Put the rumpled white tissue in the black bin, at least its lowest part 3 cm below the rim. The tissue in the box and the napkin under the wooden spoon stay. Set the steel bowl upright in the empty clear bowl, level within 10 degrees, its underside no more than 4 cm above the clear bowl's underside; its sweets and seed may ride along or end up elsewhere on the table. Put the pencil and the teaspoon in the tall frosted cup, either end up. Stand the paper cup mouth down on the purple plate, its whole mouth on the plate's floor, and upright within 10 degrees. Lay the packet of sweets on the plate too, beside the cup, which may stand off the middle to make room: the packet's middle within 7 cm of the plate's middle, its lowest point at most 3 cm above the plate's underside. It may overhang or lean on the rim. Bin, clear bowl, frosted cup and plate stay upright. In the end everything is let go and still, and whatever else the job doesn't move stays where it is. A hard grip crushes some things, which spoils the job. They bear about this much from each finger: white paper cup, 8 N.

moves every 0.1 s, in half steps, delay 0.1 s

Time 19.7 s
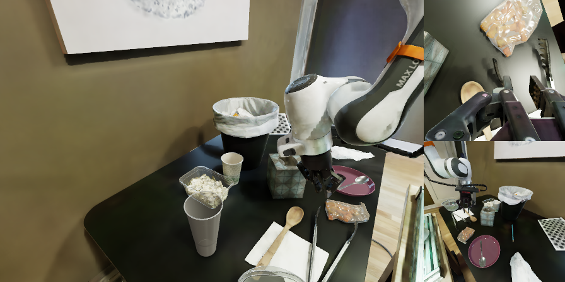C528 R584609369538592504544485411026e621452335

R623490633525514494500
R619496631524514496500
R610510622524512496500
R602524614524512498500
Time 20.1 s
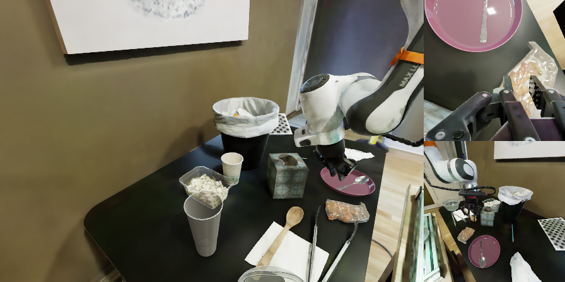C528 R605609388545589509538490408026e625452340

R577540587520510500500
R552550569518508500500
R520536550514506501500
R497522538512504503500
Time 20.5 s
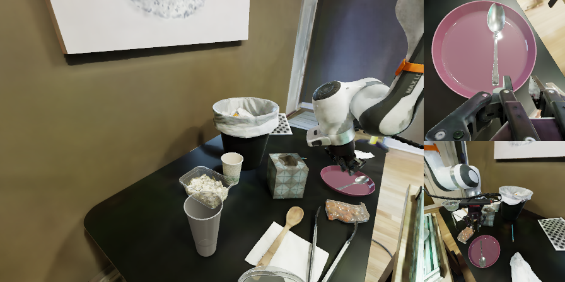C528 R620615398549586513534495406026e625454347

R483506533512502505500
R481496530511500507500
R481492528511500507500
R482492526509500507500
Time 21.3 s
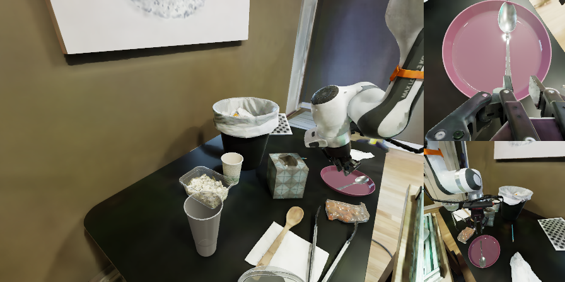C528 R619617402548586516533500405026e622456351

R498494498
R498496496
R500496496
R502498496
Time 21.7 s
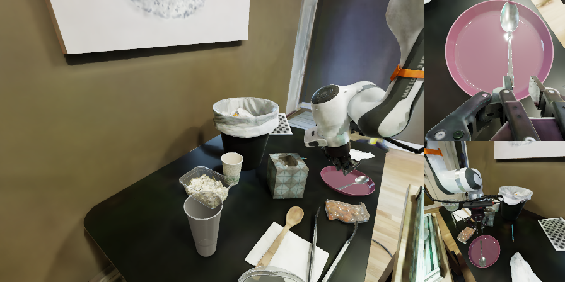C528 R619617403547587517533501406026e622456351

R505498494
R505500494
R505500494
R502500496
hold
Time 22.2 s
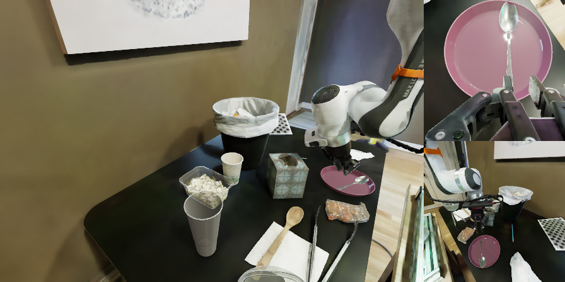C528 R619617402547587517533500406026e623456350

hold
hold
R508524503
R516548505
R523574508
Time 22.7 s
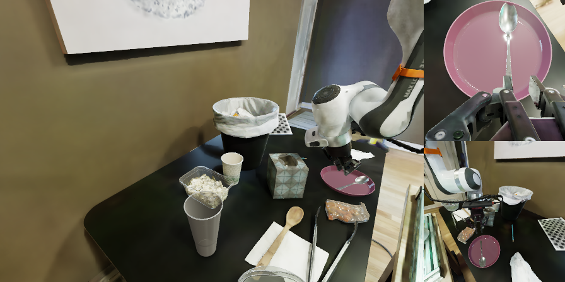C528 R619617402547586517533501406026e622457351

R527594508
R523590512
R517582518
R512572521
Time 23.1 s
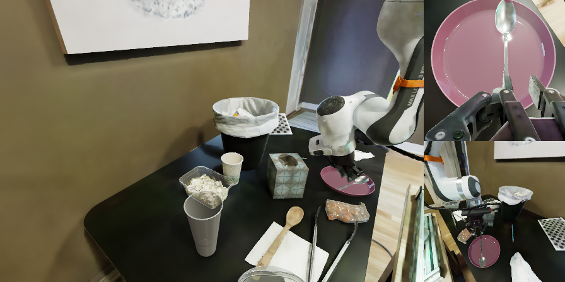C528 R624625402547586517533501406026e618461357

R510564521
R510560519
R509558517
R509552515
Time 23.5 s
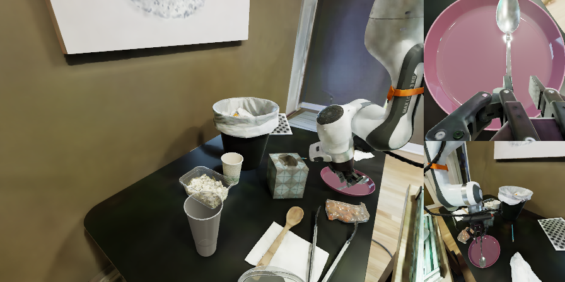C528 R626632403548586517533501406026e614466363

R507548515
R503540512
R501532512
R497526510
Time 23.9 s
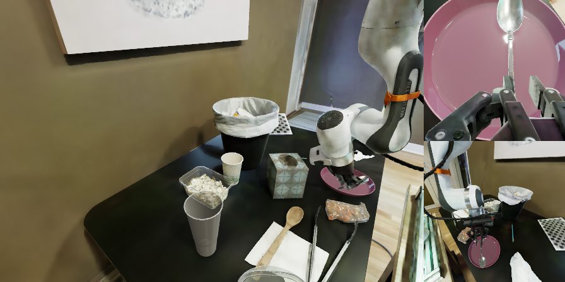C528 R627635403548586517533501406026e612469366

R497522510
R497520508
R497520508
R499518506498502502474
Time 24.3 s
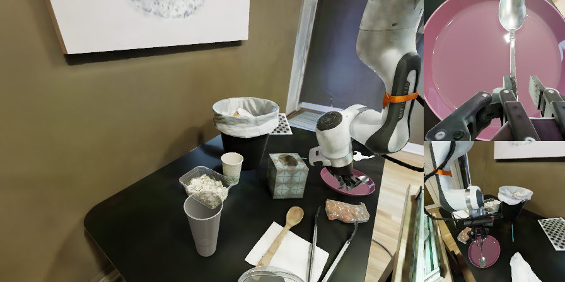C528 R627636404548586517533501406026e611470367

R502514504498502500474
R502508502498500500478
R503508494498500500489
R503508492498500500491
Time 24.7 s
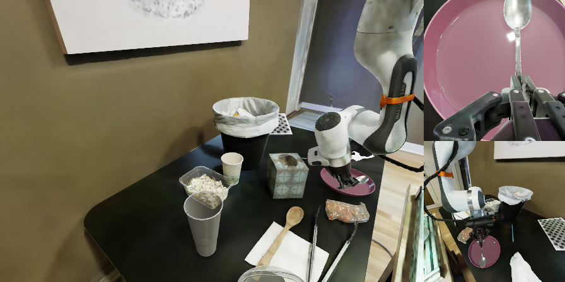C528 R627637406547586517533501406009e611471368

R503508492498500500491
R503508492498500500491
R503508492
R503508492
R503508492
R503508492
R503508492
R503508492
R503508492
R503508492
R503508492
R503508492
R503508492
R503508492
R503508492
R503508492
R503508492
R503508492
R503508492
R497486490
R493462489
R478422482492498501491
R464382475486496505491
R435354458475488510491
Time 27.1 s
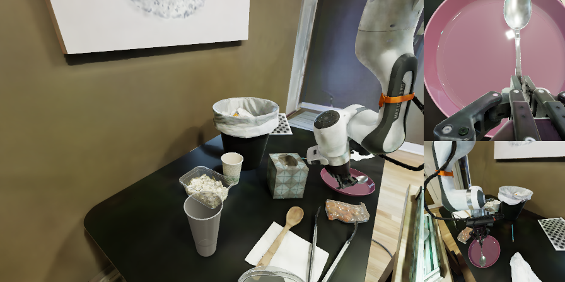C528 R624634405546588514533498405009e614468365

R417338438467484513491
R401344419462478517491
R394356406460476519491
R391372398458474520491
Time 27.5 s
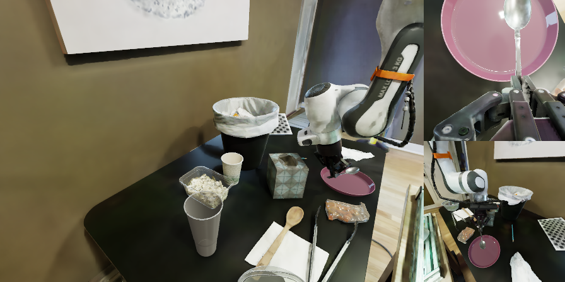C528 R607616399538593502540486409009e622457351

R389386398458474522491
R383394397458474522491
R376400401458474524491
R368402404457472526491
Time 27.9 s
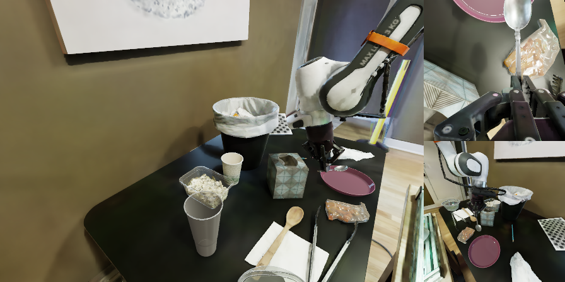C528 R591603388528595488550475417009e627452339

R362404405457472528491
R360404407457472528491
R358406407459472530491
R356406409459472532491
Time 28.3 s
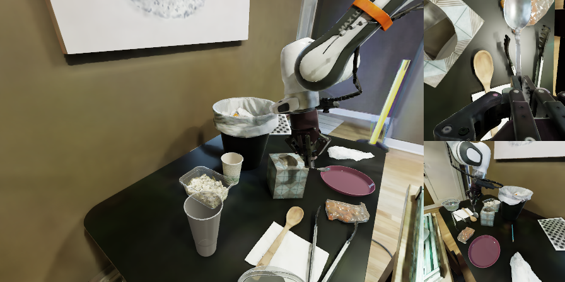C528 R568590376516594471564468430009e627451335

R354408409459472534491
R352412408459472534491
R349414410459472536491
R345416412459472536491
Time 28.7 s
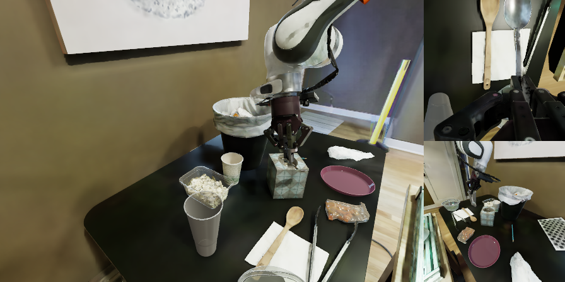C528 R549579367505591459575469441009e624451335

R343418412458472538491
R343418414460472541491
R341418414460472543491
R339418415462472543491
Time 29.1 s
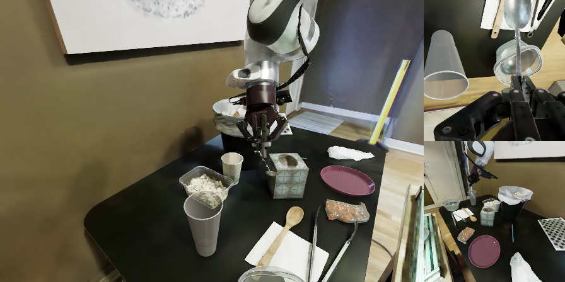C528 R524568356493582443587477456009e617454339

R339418415462474545491
R343430418464474543491
R349442418466476543491
R380472431471478538491
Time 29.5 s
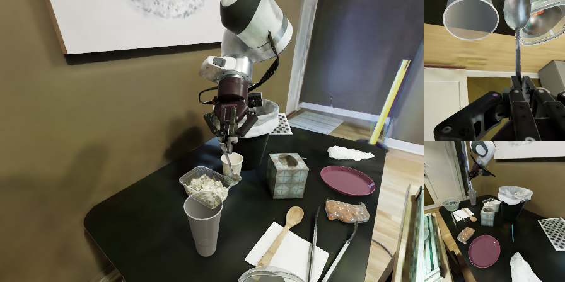C528 R504560348484571432593488465009e610458344

R409496440475480534491
R444498455482484524491
R467490465486488517491
R479478468491492511491
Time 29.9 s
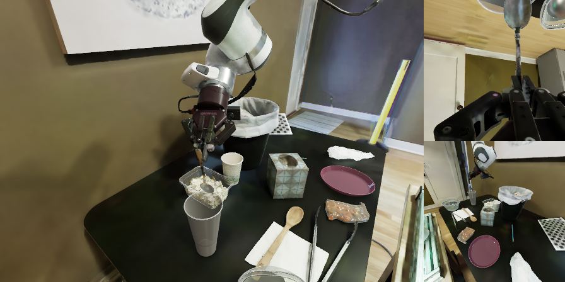C528 R492563344480563425596496471009e603464350

R485468469493492509491
R489464467493492509491
R493466465493492509491
R497472470495494508491
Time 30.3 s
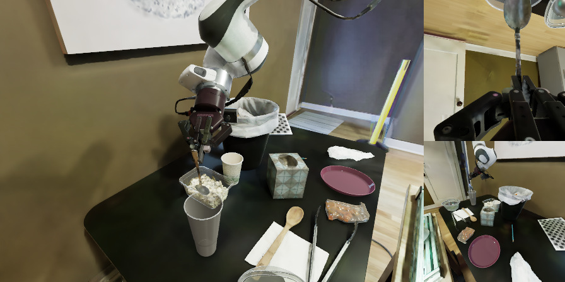C528 R490562343479561423596498472009e601466351

R502482480498496504491
R505490488
R506494497
R508498501
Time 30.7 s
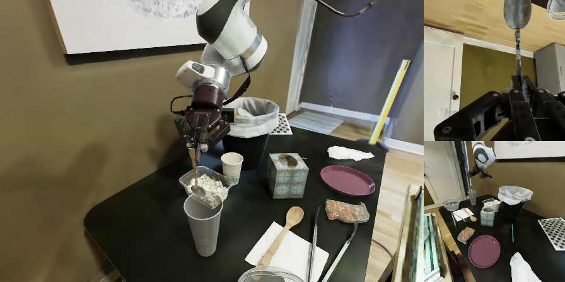C528 R489559340479559422597500475009e601466350

R508502503
R508504503
R506504503
R506504501
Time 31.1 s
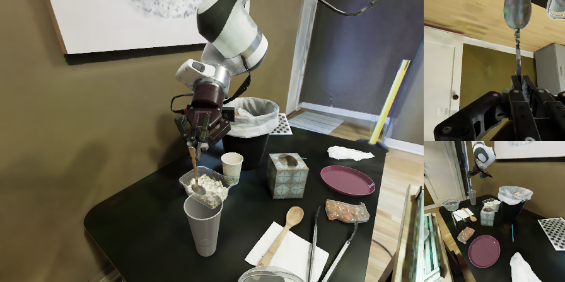C528 R490559340479559422597500474009e601465350

R504502498
hold
hold
hold
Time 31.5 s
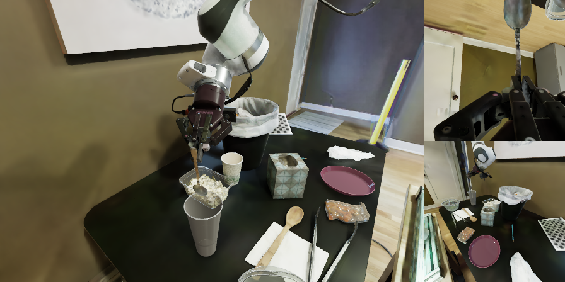C528 R490559340479559422597500474009e602465350

hold
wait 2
R496538500
R496574500
R494608501
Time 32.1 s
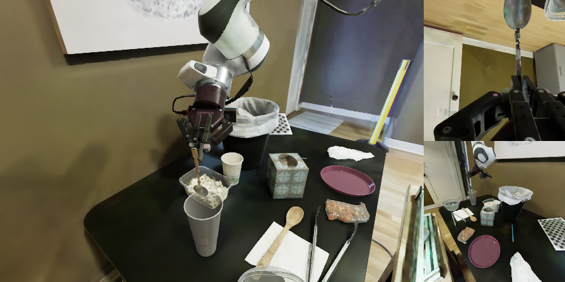C528 R491560340480559422597500475009e601465350

R490628501
R486626503
R484614503
R482600504
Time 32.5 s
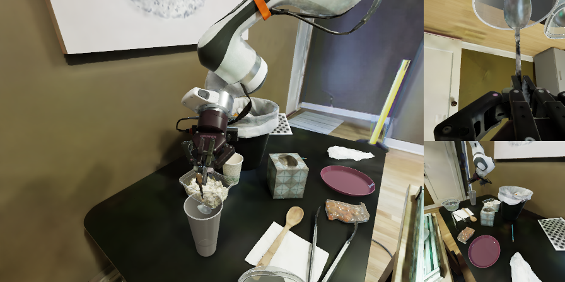C528 R492576339480559422597499475009e597470353

R482592504
R480584504
R477582506
R475570506
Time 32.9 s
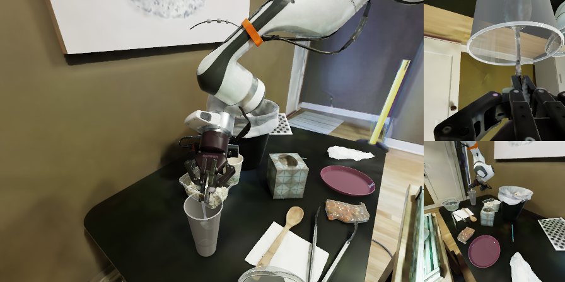C528 R493591339480559422597499475009e593476357

R475560506
R473540506
R473524506
R473514508
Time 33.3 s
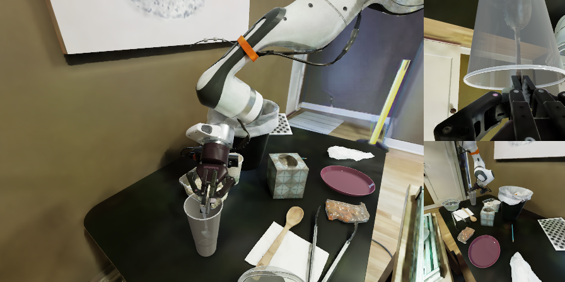C528 R493597339480559422597499475009e590479359

R475510508
R477510506
R482510504
R488510503500500500514
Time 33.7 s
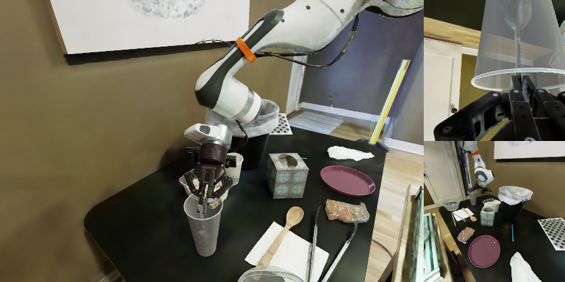C528 R491597340479559422597500474009e590480359

R494506501500500500513
R498502500500500500513
hold
hold
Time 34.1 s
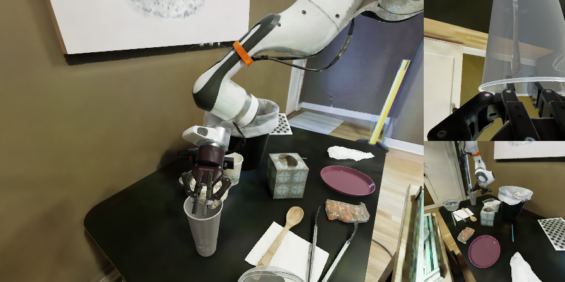C528 R489599340479559422597500474022e589482360

hold
hold
R504498498
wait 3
R504498500
R504498500
R504498500
R504498500
R504498500
R504498500
R504498500
R504500500
R504500500
R504500500
hold
hold
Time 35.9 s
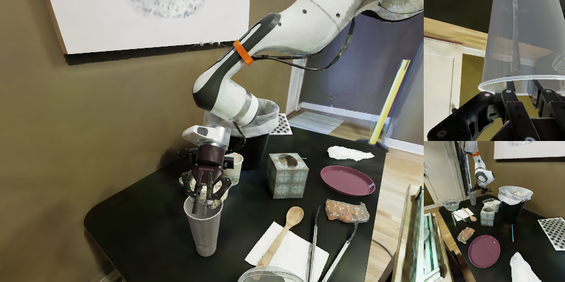C528 R490599340479559422597500475022e589482360

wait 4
R501478510
R504456518
R509422535
R514396543
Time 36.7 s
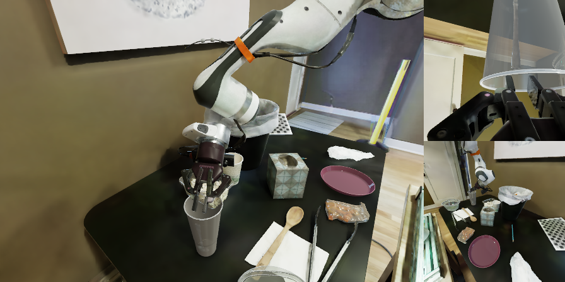C528 R490596342479560423596501474022e590480359

R546386564505502490500
R577390581514506483500
R614418592520512476500
R642442595522514474500
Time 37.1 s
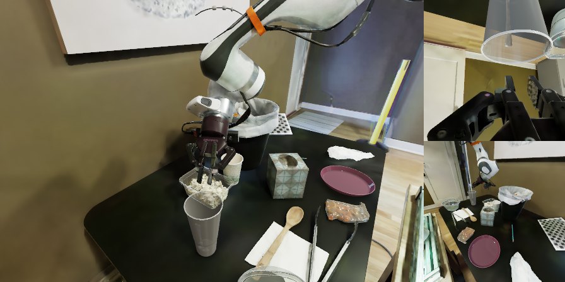C528 R495582353479564426596498471022e598472357

R661468591522516474540
R665482587522518474540
R665494585520520474540
R661500585522520476540
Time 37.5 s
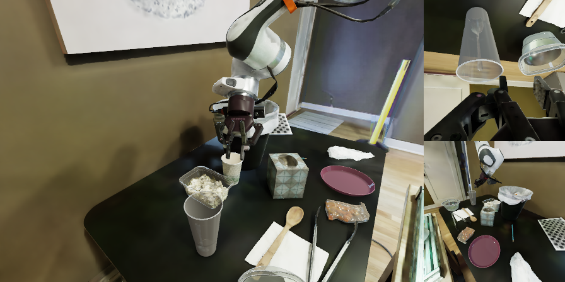C528 R517577369483576437592490463041e610462352

R657504586522522478540
R653508588524522480533
R651510590524524482523
R648512592524524482514
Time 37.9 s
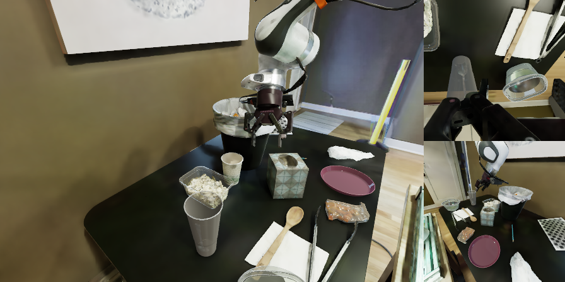C528 R542579384487585448586483452080e619456347

R646516593522526482500
R642518595522526484500
R640524597521526486500
R638526599521526486500
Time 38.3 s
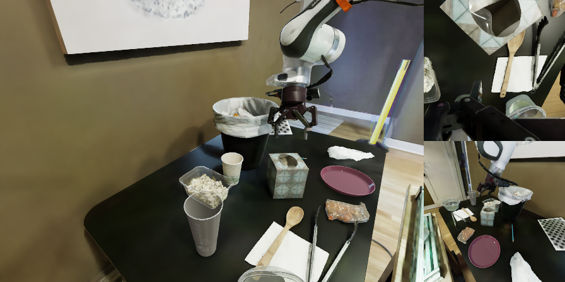C528 R565582399490591460577482439089e626453344

R638530599521528486500
R636532600519528486500
R635534602519528488500
R633536606519528488500
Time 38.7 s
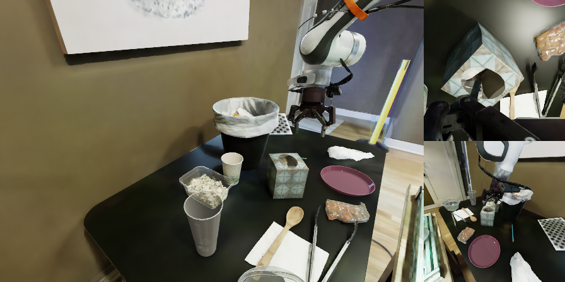C528 R590588416493596474565484426089e631453345

R633544610519530490500
R633550612517530489500
R632558614517530489500
R632562618515530489500
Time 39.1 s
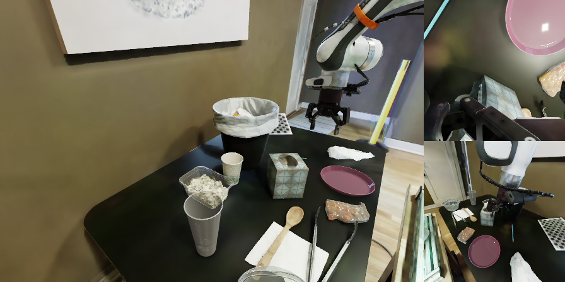C528 R609592429494599484554489417089e634454349

R632568622515530489500
R631572628515530489500
R621580625513528491500
R612586620513528491500
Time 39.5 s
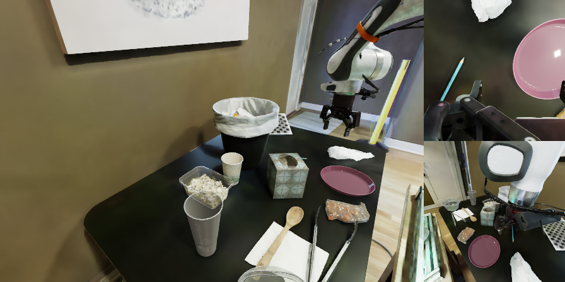C528 R633602445498600495538496408089e635459360

R580588597510524495500
R555590579508520497500
R527566557504514498500
R508542543502508500500
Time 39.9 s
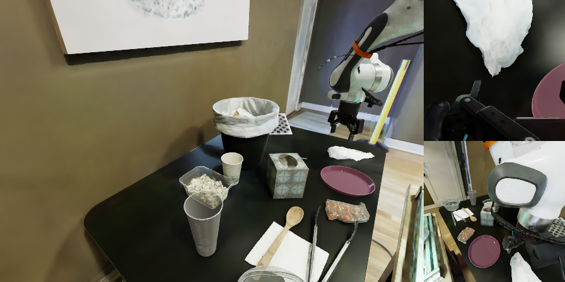C528 R644613454501600499528499404089e635465370

R497520534
R493508532
R496504528
R496506524
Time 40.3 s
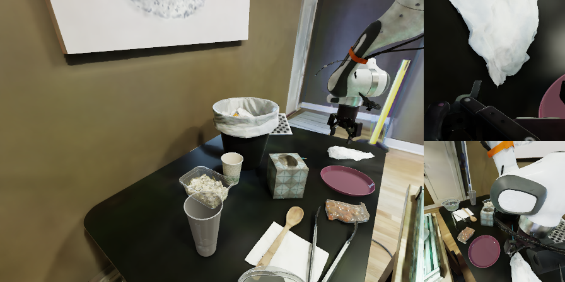C528 R644615456501600500527500404089e634468373

R498508518
R499510512
R499508506
R500504500
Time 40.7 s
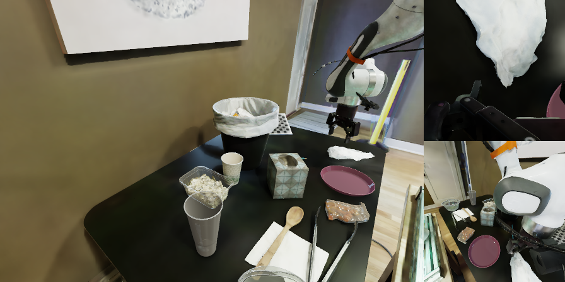C528 R644615459500600501525501403089e634469374

hold
R498496496
R498494496
R498494496
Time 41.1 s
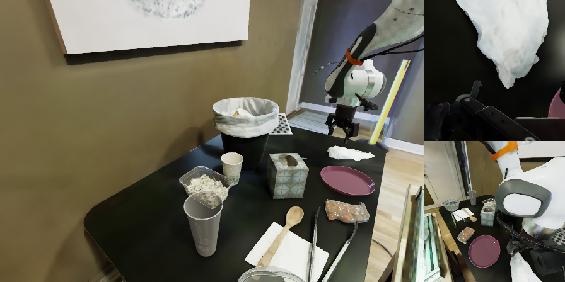C528 R644616459500600500525500403089e634470375

R500496496
R500496496
R500496496
R500496496
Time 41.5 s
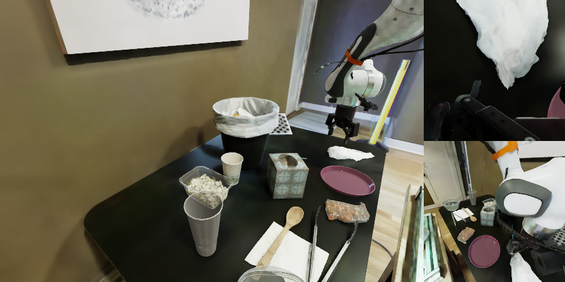C528 R644616459500600500526500403089e634470375

R500496496
R502522496
R505552494500504500500
R505576494
R506596497
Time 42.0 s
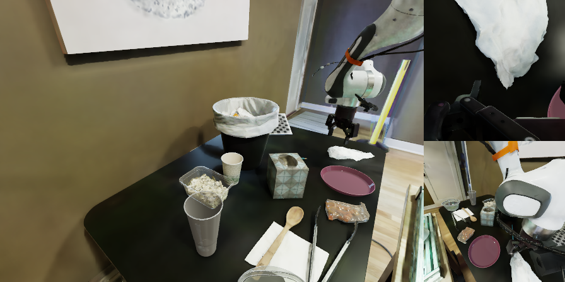C528 R644618458499600499525499403089e634471376

R508592503
R507582509
R505568516
R504560520
